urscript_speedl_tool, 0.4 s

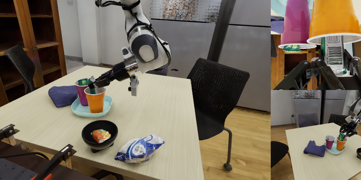R -169 271 615, -88 47 5, -6 -1 -100, 38. Camera 421, 2 43 90, 100 -5 0

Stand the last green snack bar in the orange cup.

speedl(in_tool([0.012, 0.001, 0.005, 0.00, 0.00, 0.00]), a=5)
rq_move(239)
